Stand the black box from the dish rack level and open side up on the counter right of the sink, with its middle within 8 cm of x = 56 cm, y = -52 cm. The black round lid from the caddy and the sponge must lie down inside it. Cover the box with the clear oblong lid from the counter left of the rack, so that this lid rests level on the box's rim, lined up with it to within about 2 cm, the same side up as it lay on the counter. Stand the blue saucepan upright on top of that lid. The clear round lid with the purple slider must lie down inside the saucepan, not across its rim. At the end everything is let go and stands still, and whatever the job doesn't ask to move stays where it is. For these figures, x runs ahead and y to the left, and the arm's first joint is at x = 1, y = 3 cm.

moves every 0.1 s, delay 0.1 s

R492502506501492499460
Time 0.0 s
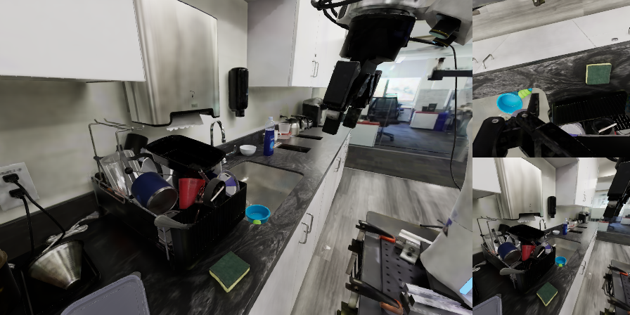C520 R547522334489599510426498432088e672456301

R485504511503484498460
R477506517504477498460
R472506521504474497465
R469505521504473497475
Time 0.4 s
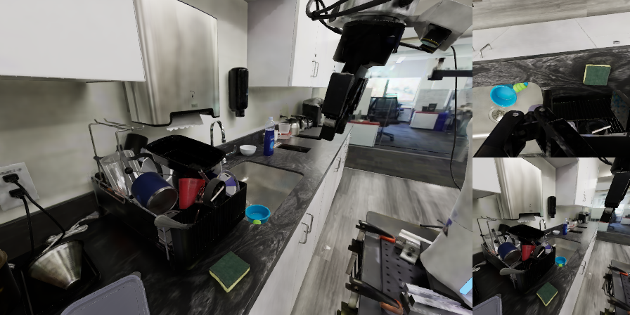C520 R545524337489599511436501423059e670454303

R467504521504472496486
R466503520504471497500
R466503520504471497500
R466502520505471497500
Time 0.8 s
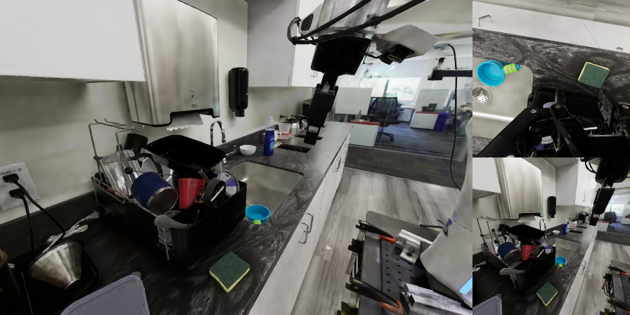C520 R538527343489599512459507409040e662449308

R466502520505471497500
R465502520505471497500
R465502520505471497500
R465503521505471497500
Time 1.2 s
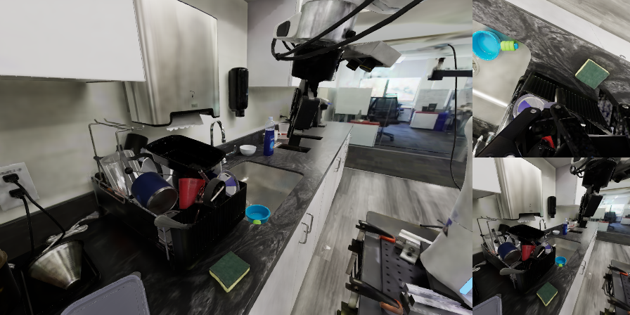C520 R530529348488598514485512402040e654445314

R465503521505472497500
R465503521505472497500
R465503522505471497500
R465503522505471497500
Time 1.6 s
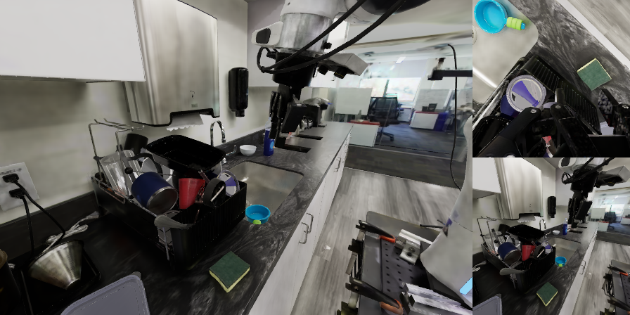C520 R523531354488598515513517402040e646442319

R464503522505471497500
R464502522505471497500
R464502522505471498500
R464502522505472498500
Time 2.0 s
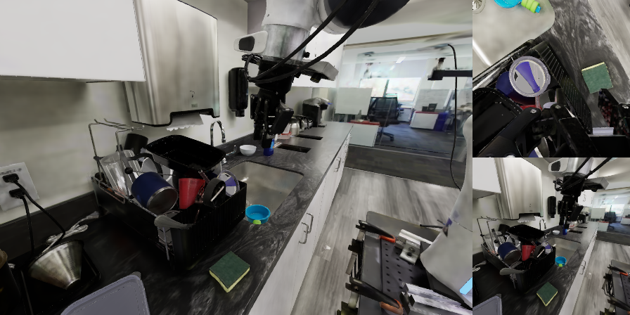C520 R515533360487598516540520410040e638440324

R464503523505472498500
R464503523505472498500
R464503523505471498500
R471501517504479498500
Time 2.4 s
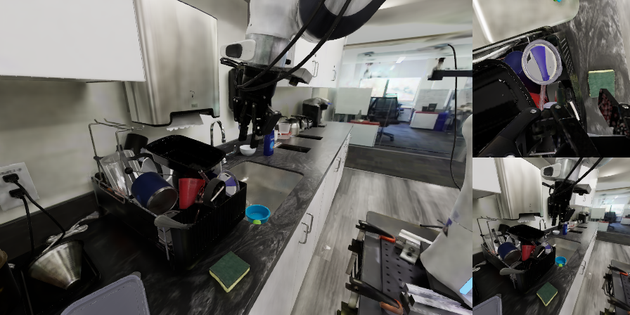C520 R507535365486598516563521425040e630440328

R473500516504481499500
R474499515504482499500
R475499515504482499500
R480498513504486500500
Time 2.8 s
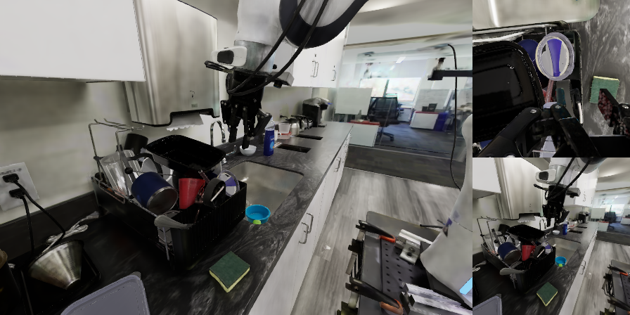C520 R502537369485598515576521439040e624441331

R481498512503488500500
R482497511503489500500
R482497511503489501500
R482497511503490501500
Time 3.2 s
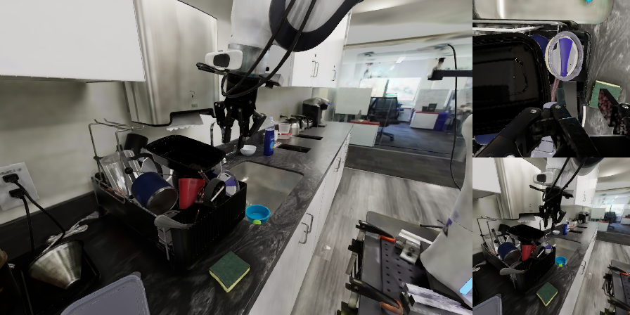C520 R499537371485598515583521448040e621441332

R483497511503490501500
R483498511503490500500
R485497510503492500500
R487496508503494501500
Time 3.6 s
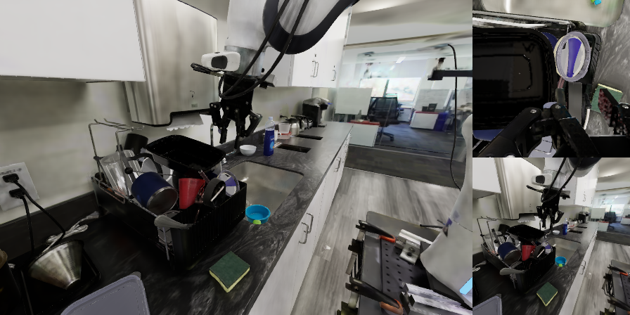C520 R496538373484598515587521455040e618442333

R490496506502496501500
R491495505502497501500
R492495505502498501500
R492495505502498502500
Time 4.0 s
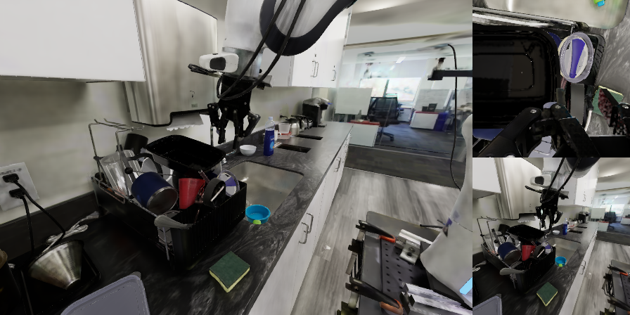C520 R495538373484597516588521458040e617442334

R493496505
R495498503
R498499502
hold
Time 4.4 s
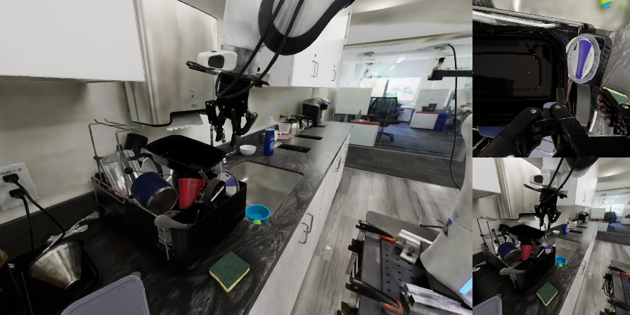C520 R494537375482597517588523459040e617442334

hold
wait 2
R496513501503499507500
R492525503506498514500
R492539504507498518500
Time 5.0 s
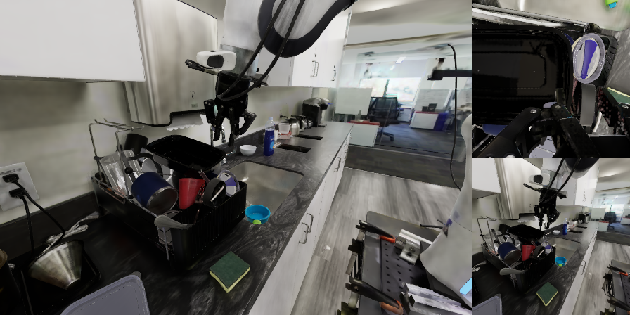C520 R491537375478596518588527461040e616442335

R497544502507500518500
R502537501505501515500
R502530501503502511500
R501522502501502507500
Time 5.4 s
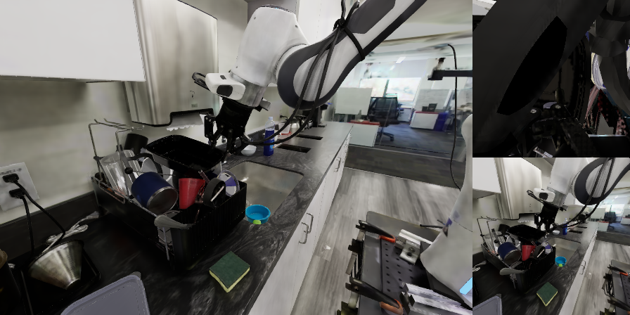C520 R487549377462589525583545468040e614443336

R500518504500503505500
R499515504500503504500
R500514504499503503500
R500512504499503502500
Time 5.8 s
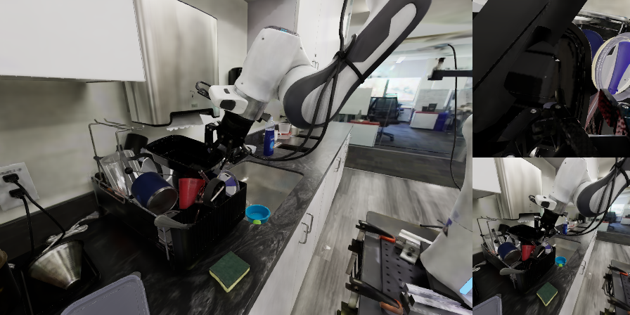C520 R486554377457587526581549469040e611444338

R500511504498503502500
R499510504498503502500
R498509504499503502500
R499507504499503501500
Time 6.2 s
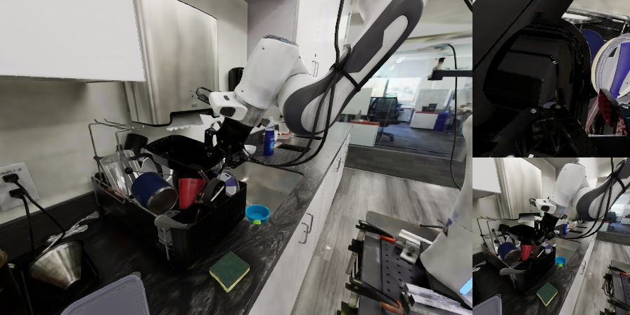C520 R485557378457586526581550469040e609444339

R499505504499504501500
R499502503498504501500
R499500503499503501500
R499499502499503501500
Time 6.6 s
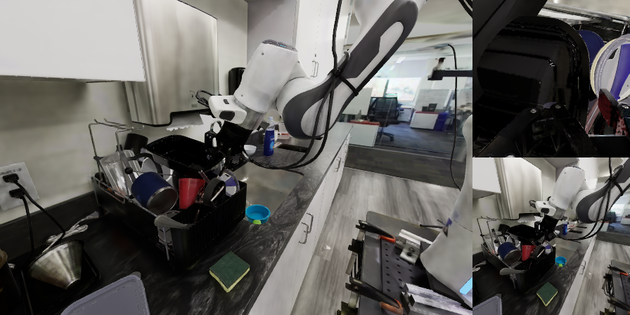C520 R485559378457586526581550469040e607445340

R500499502499503501500
R500500502499503501500
hold
hold
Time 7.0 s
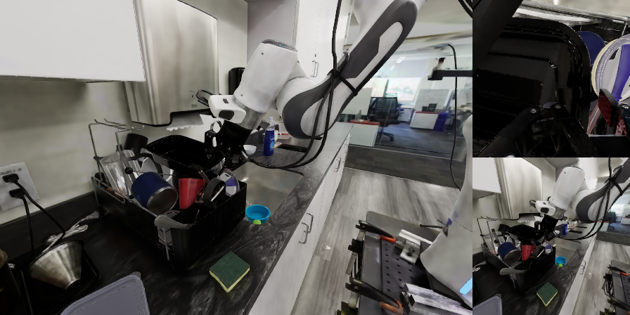C520 R485559379457586527580550467040e607445340

hold
hold
hold
hold
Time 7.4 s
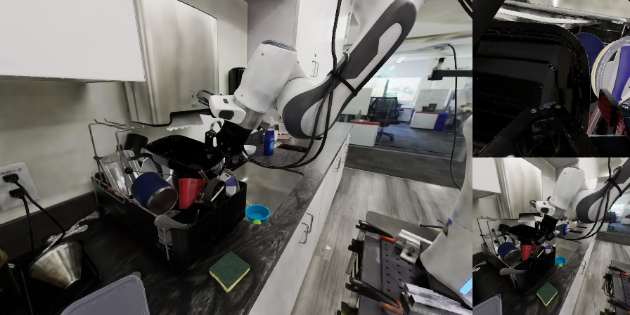C520 R485559379457586527579550466040e607445340

hold
hold
hold
hold
R500500500500500500460
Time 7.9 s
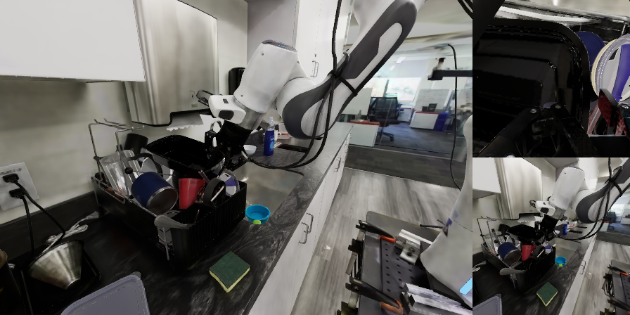C520 R485559379457586527579551466040e607445340

R500500500500500500460
R500500500500500500463
R500500500500500500473
R500500500500500500483
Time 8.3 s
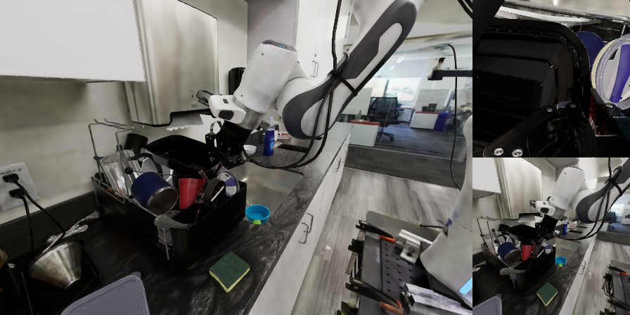C520 R485559379457586527579551466013e607445340

R500500500500500500490
R501500500500500500490
R501500500500500500490
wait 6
R510482496499502500491
R519464493499504500491
R533458493498511499491
R548459493497516497491
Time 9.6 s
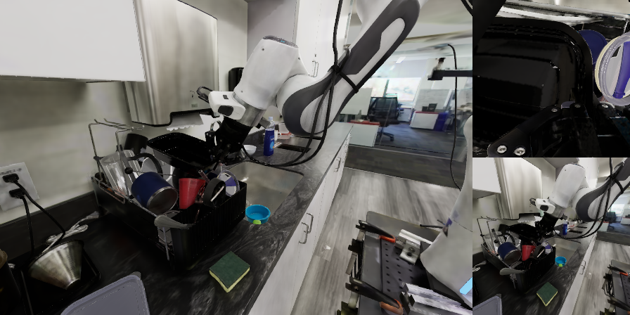C520 R485555378456586527578551463009e610444339

R558467494496521496491
R562474494495523496491
R562479495494525496491
R561481495494525496491
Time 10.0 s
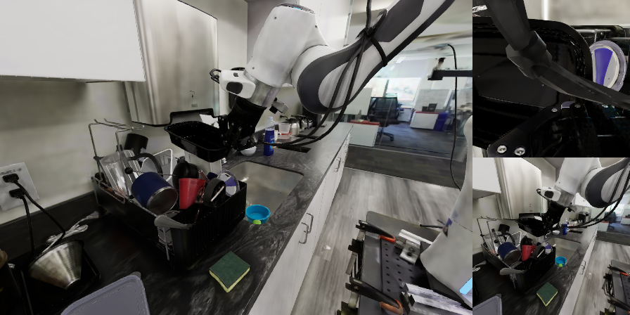C520 R496545378463587532570549448009e622441333

R547486494495518497491
R543487494495517497491
R541489494495516498491
R540490494495516497491
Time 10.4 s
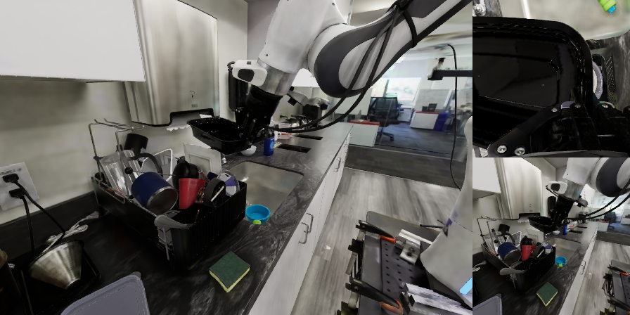C520 R507541378471589535560545434009e631440328

R532493494496512498491
R529493493497510498491
R527494493497509498491
R526495493497509498491
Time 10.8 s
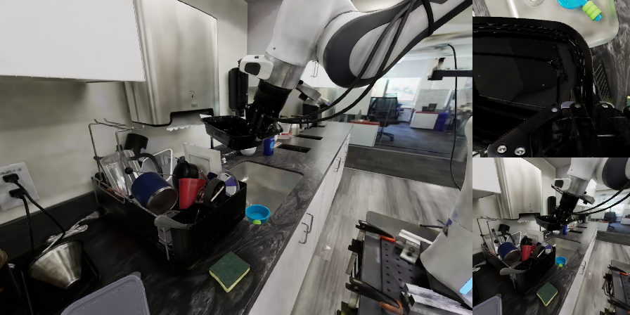C520 R513538379476590536552543426009e636440325

R525495493496508498491
R523495492497507498491
R523495492497507498491
R522496492497507498491
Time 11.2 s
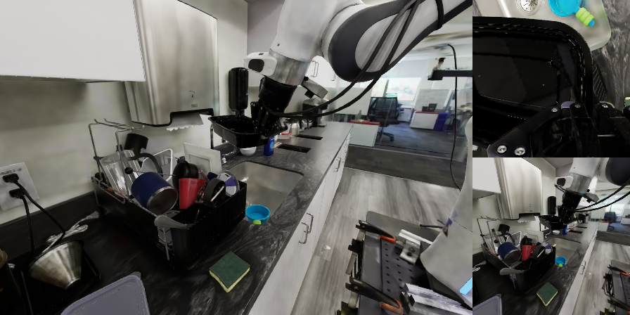C520 R517537379479591536547542422009e639440324

R521496492497506498491
R518497493497504498491
R516499493497503498491
R514500493497502498491
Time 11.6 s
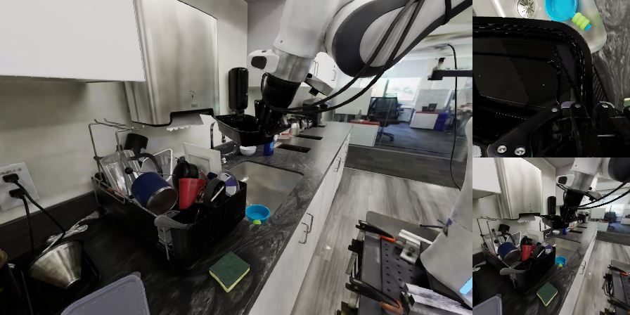C520 R519536379480591536543541420009e641441323

R513500492498502499491
R512500492498502499491
R512500492
R510499493
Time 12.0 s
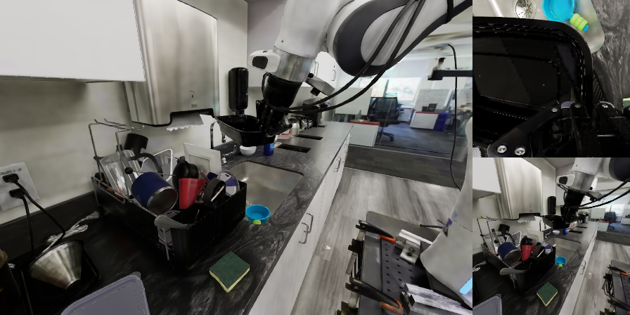C520 R520536378481591536542540419009e641441322

R507499495
R504499498
hold
hold
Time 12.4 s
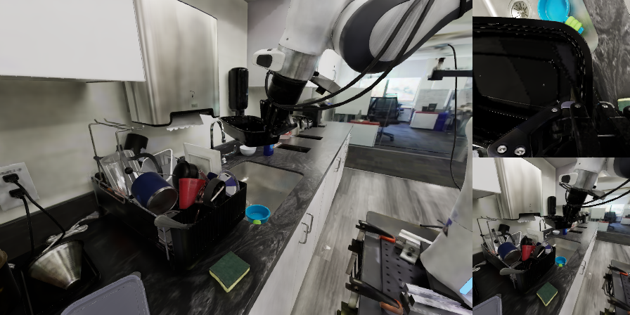C520 R523536377482592535541539418009e644441321

R498501501
R498501501
R498501501
R498501501
R498501501
R498501501
R498501501
R498501501
R498500501
R498500501
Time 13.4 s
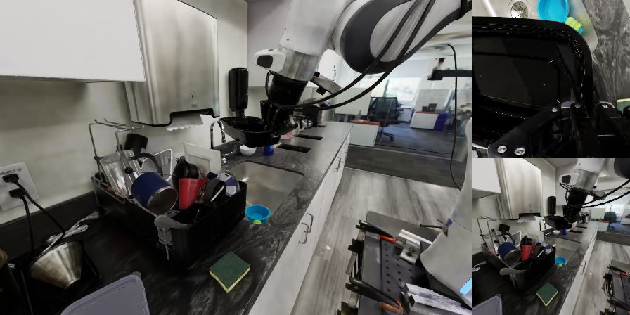C520 R523536377482592535542539418009e644441321

R498499501
R498499501
R498498501
R498498501
R496499505e495499503
R494501517499504500491e487498507
R490504536498509500491e473497513
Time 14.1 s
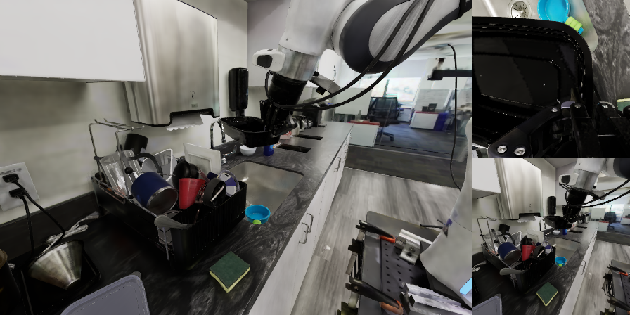C520 R523536377482592535542539418009e643441322

R486508560497516500491e458496523
R484514584496522500491e443497534
R486522606495528501491e432501548
R492532626496532501491e427508562
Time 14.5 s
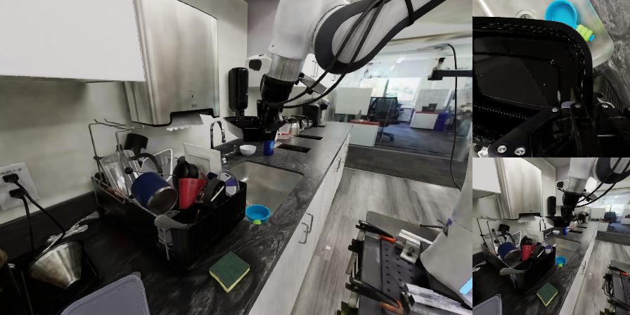C520 R521537394487593534530537412009e634441327

R503542643496536501491e426516576
R501535606499527500491e444516559
R511542613500528500491e448524566
R526549621500531500491e456532574
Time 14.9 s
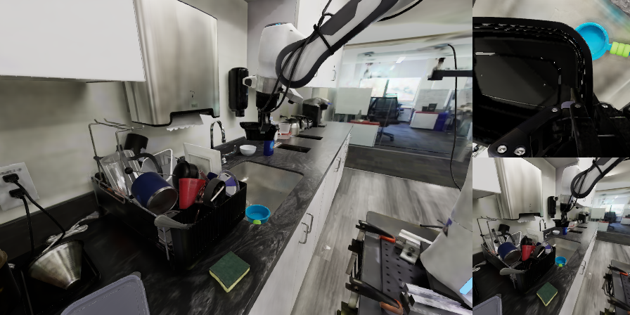C520 R526547431497595531501531405009e617443344

R520537592501524500491e469527558
R538547606501527500491e474536568
R553557610502529500491e480544573
R539544583502523500491e486536556
